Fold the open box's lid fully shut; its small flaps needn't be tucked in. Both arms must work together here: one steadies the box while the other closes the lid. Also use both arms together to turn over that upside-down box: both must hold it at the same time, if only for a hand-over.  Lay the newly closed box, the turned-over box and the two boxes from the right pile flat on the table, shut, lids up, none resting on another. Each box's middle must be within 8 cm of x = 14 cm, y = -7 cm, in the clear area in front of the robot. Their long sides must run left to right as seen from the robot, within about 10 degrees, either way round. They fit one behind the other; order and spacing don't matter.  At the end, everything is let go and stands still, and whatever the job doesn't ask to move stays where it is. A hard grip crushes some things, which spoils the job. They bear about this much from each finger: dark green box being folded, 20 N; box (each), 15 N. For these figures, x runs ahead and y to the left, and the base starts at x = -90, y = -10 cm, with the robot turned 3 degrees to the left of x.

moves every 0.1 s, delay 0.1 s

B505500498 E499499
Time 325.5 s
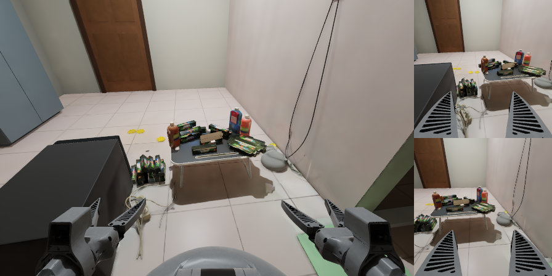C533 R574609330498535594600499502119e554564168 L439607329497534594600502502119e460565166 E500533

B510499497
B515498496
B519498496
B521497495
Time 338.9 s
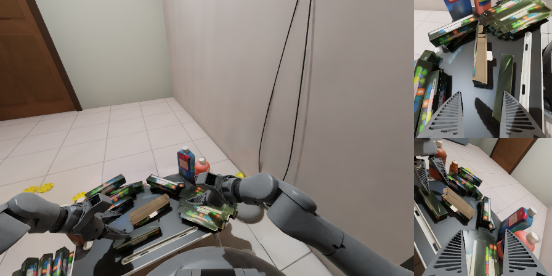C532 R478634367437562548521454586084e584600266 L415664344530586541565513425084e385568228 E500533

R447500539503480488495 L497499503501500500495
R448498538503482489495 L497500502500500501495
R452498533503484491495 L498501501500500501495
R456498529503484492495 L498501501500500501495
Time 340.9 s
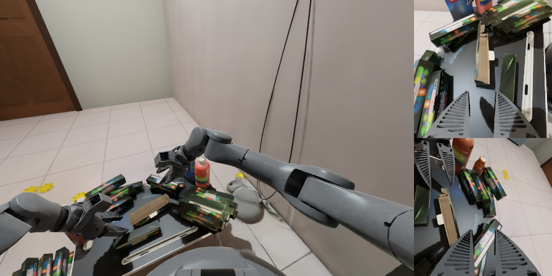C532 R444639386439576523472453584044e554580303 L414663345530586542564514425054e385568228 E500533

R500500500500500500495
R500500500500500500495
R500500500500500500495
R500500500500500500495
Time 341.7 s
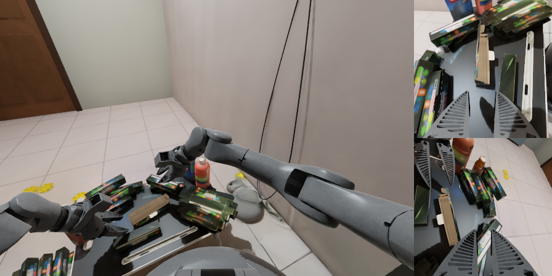C532 R444639386439576523472453584027e554580303 L414663345530586542564514425054e385568228 E500533

R500500500500500500495
R500500500500500500495
R500500500500500500495
R500500500500500500495
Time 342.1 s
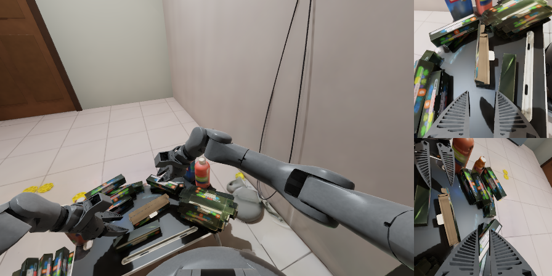C532 R444639386439576523472453584019e554580303 L414663345530586542564514425054e385568228 E500533

R500500500500500500495
R500500500500500500495
R500500500500500500495
R501500500500500500495
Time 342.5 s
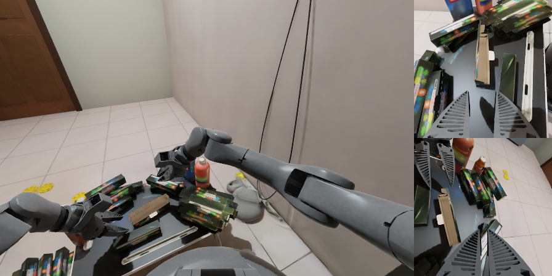C532 R444639386439576523472453584011e554580303 L414663345530586542564514425054e385568228 E500533

R501500500500500500495
hold
hold
hold
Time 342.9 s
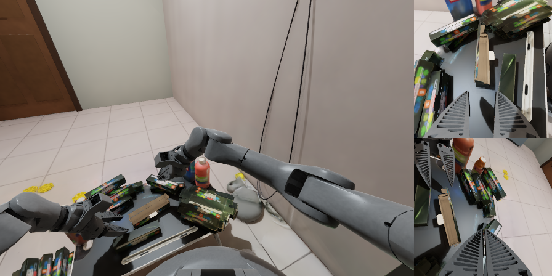C532 R444639386439576523472453583002e554580303 L414663345530586542564514425054e385569229 E500533

hold
L503509505500500500495
L506518510500500500495
L507520513501500500495
L505517515
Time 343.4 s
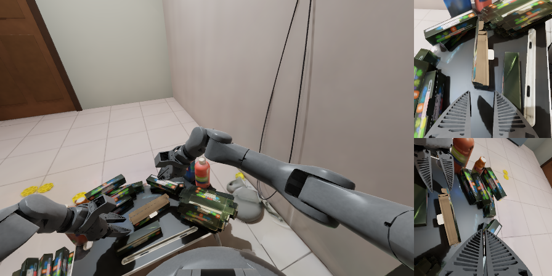C532 R444639386439576523472453583002e554580303 L416669347530586541564514425048e386571232 E500533

L505514512
L503510510
L502505505500500500495
L501502501500500500495
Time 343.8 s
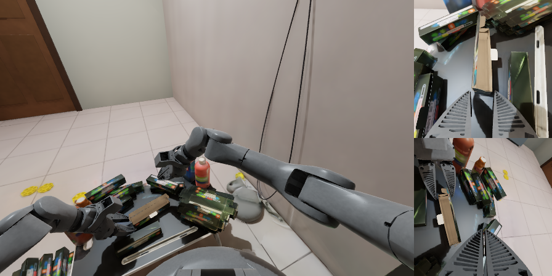C532 R444639386439576523472453583002e554580303 L418673351530586542564514425044e387573235 E500533

L501502499500500500495
L501502499500500500495
L500502499500500500495
L500501500
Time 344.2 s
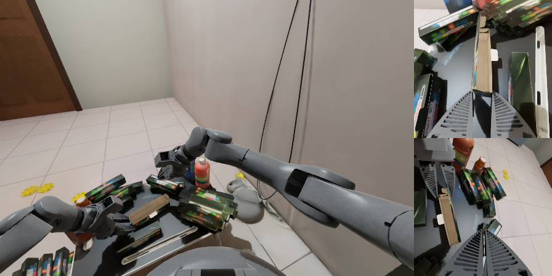C532 R444639386439576523472453583002e554580303 L418673350530586542564514425036e387573235 E500533

hold
hold
L500501500500500500495
L500501500500500500495
L500501499500500500495
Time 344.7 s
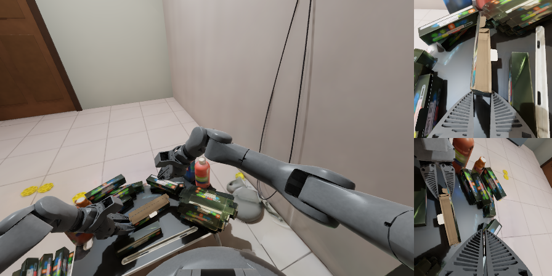C532 R444639386439576523472453583002e554580303 L418673351530586542564514425033e387573235 E500533

L500501499500500500495
L500501499500500500495
L500501499500500500508
hold
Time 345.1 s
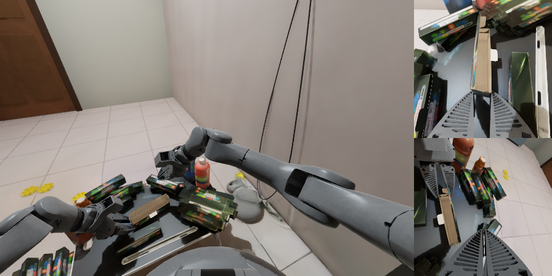C532 R444639386439576523472453583002e554580303 L418673351530586542564515425033e387573235 E500533

hold
hold
L501493499
L501485498
L501482506499506500500
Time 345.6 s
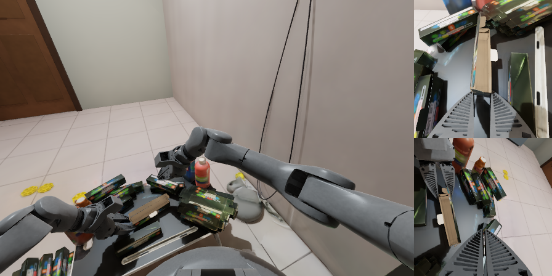C532 R444639386439576523472453583002e554580303 L418671351529586542564515425033e386572237 E500533

L502484513499512500500
L499487523501516500500
L498492525501517500500
L497494525501515500500
